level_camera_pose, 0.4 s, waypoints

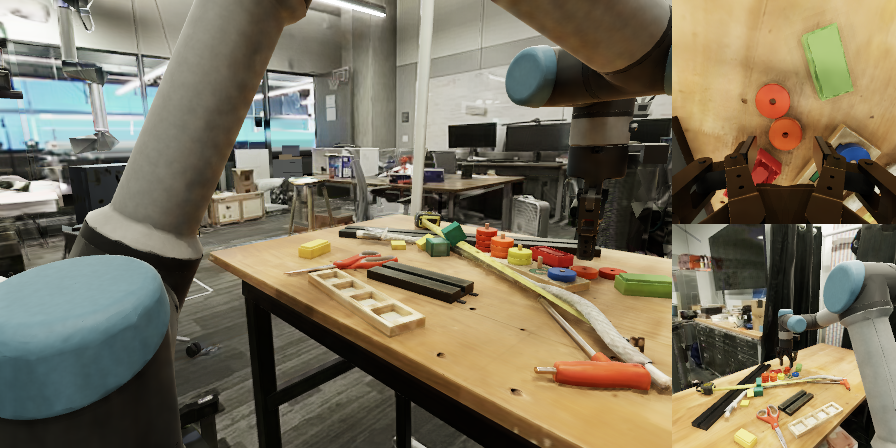R 392 167 586, 0 100 0, -58 0 -81, 51. Camera 218, 0 21 98, 100 2 0
R598542396500600500442500419051

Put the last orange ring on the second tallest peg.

R598549396500600500442500418051
